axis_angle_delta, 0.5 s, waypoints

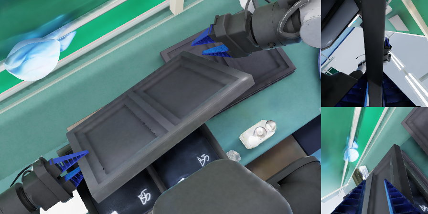R 391 -244 427, 52 49 -70, -53 -46 -71, 40. L 313 116 384, 10 -100 0, 72 7 69, 24. Camera 146 22 1124, 23 -15 -96, -53 -85 0

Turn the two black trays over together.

right position: -1.0 0.1 -1.3; rotation: 0.78 0.43 -0.45 17.7; gripper: 4.1
left position: -1.7 2.4 0.8; rotation: -0.08 0.99 -0.08 14.3; gripper: 0.6
